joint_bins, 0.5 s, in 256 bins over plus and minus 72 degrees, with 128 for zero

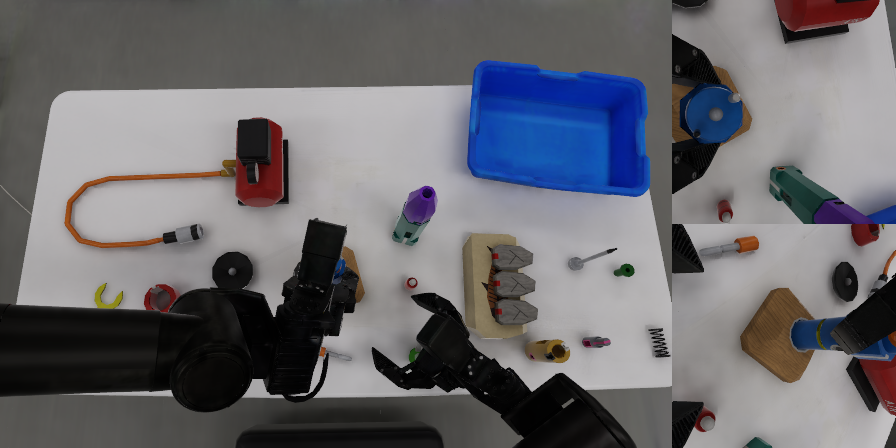R joints 10 -36 22 -125 -11 46 21, 354 -86 41, 45 55 -71, 77 -63 0, 104. L joints 90 148 63 -118 129 0 61, 426 15 124, 48 -12 -87, -24 -97 0, 46. Camera 302 -1 849, 27 1 -96, 0 -100 -1

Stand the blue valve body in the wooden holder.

128 128 128 128 128 128 128 255 131 130 126 131 126 127 127 86
